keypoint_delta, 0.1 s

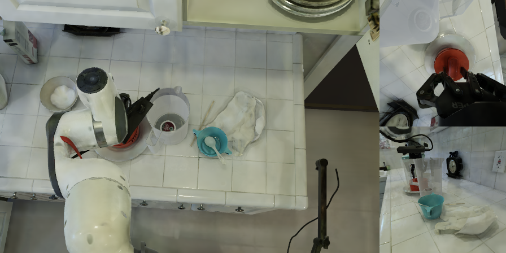R -229 1071 311, -4 100 0, -54 -2 -84, 50. Camera 1378, 0 96 27, 100 0 0

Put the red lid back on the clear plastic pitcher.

R499505498504499509500502501
